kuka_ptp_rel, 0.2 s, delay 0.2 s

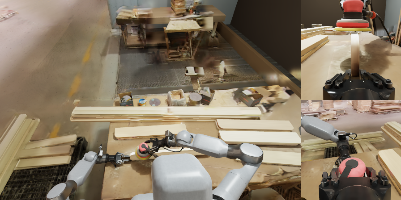R joints -151 -37 108 111 76 -14 -24, 430 77 170, 11 88 -45, 99 -15 -5, 62. L joints 12 -29 48 -70 -66 -28 75, 429 176 13, -1 -98 -21, -100 1 0, 19. Camera -99 48 1164, 70 -4 -71, -8 -100 -2

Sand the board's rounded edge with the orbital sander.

R: PTP_REL {A1 0.45, A2 -1.89, A3 -0.65, A4 -0.34, A5 1.03, A6 0.32, A7 1.62}
R: GRIP(22.0)
L: GRIP(0.0)
